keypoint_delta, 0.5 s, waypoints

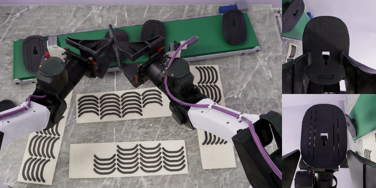R -36 670 402, -64 12 76, 3 99 -13, 85. L -76 675 424, 51 12 85, -2 -99 16, 64. Camera 863, 2 92 39, 100 -2 0

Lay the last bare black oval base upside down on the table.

R500499500501520498499480504 L500500500500514498500484503
